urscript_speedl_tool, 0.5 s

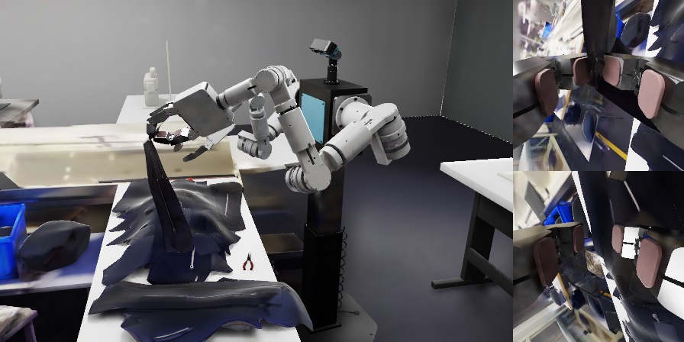R -346 639 1974, -72 70 5, 67 71 -22, 50. L -341 397 1432, -83 44 33, 54 79 29, 14. Camera 879, 0 34 94, 100 0 0

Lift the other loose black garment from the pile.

speedl(in_tool([0.247, 0.091, 0.068, -0.66, 0.42, 0.65]), a=5) # right
rq_move(129) # right
speedl(in_tool([-0.143, -0.125, -0.067, 0.40, 0.01, 0.41]), a=5) # left
rq_move(220) # left
